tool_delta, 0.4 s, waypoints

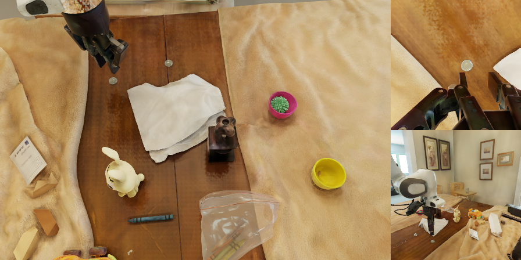R -192 477 405, 0 100 1, 87 1 -49, 33. Camera 545, 0 89 45, 100 0 0

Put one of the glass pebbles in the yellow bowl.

R502494557499499501501
